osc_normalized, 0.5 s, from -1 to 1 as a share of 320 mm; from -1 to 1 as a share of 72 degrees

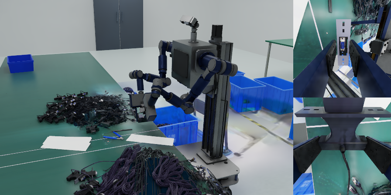R 368 35 67, 3 33 -94, 100 -8 0, 74. L 376 105 126, -6 -70 -71, -7 -71 71, 22. Camera 938 1682 857, -32 -88 -34, -94 34 0

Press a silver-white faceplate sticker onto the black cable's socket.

[0.002, 0.001, 0.003, 0.003, -0.001, -0.002, -0.28, -0.012, -0.018, -0.025, 0.001, 0.012, -0.005, 0.59]
